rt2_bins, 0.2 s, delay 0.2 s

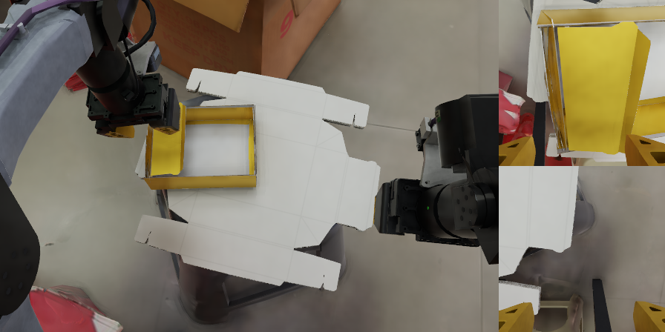R 281 -187 128, 21 3 -98, -1 -100 -3, 56. L 379 180 101, -7 -18 -98, 12 -98 18, 50. Camera 118 7 700, 34 4 -94, 10 -99 0

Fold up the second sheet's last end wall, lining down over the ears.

0 123 118 128 127 125 126 99 128 127 128 132 127 128 100
